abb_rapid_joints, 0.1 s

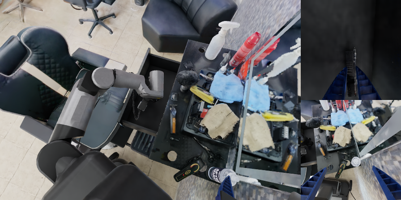R joints -56 -166 6 -115 17 -73 100, 249 -221 570, 59 6 -80, 14 -99 3, 102. L joints -85 47 -98 -74 -96 -69 27, 442 247 43, 3 26 -97, -23 94 24, 18. Camera 169 3 985, 27 21 -94, 62 -78 0
T_ROB_R: MoveAbsJ [-56.2,-166.4,6.0,-115.2,17.2,-73.0,100.1], vmax, fine, tool0;
T_ROB_R: g_MoveTo 102.2;
T_ROB_L: MoveAbsJ [-85.2,47.1,-97.8,-74.1,-96.1,-68.6,26.9], vmax, fine, tool0;
T_ROB_L: g_MoveTo 18.1;

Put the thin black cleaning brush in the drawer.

T_ROB_L: MoveAbsJ [-84.4,46.3,-98.1,-73.0,-96.4,-67.9,27.1], vmax, fine, tool0;
T_ROB_L: g_MoveTo 0.0;
